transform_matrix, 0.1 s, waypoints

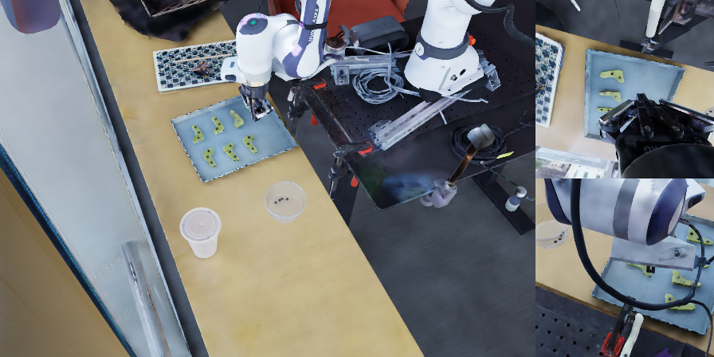R 487 -112 78, -2 -2 -100, -27 96 -2, 6. Camera 849 869 1241, -22 -54 -82, -93 38 0
matrix: -0.963 -0.268 -0.019 0.487 -0.268 0.963 -0.022 -0.112 0.024 -0.016 -1.000 0.078; gripper: 0.006

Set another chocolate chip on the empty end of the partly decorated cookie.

matrix: -0.999 -0.045 -0.009 0.474 -0.045 0.999 -0.001 -0.209 0.009 0.000 -1.000 0.065; gripper: 0.000
